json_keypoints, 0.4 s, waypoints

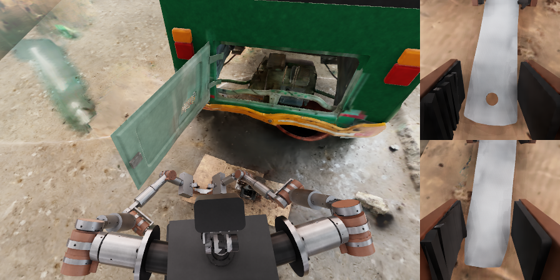R 416 26 60, -1 64 -77, 100 -3 -5, 32. L 428 105 60, -6 -64 -76, -100 4 5, 34. Camera -132 20 1477, 56 -1 -83, -6 -100 -2
{"right": {"points": [417.8, -50.5, 152.5, 390.4, 26.9, 61.2, 441.8, 25.2, 58.8]}, "left": {"points": [435.1, 181.8, 152.1, 400.8, 105.6, 61.8, 455.1, 103.7, 59.2]}}

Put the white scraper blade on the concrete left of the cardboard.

{"right": {"points": [417.5, -50.5, 152.4, 381.6, 27.2, 61.3, 451.9, 24.6, 58.6]}, "left": {"points": [434.2, 181.4, 152.1, 416.3, 104.5, 61.1, 436.3, 104.0, 59.9]}}
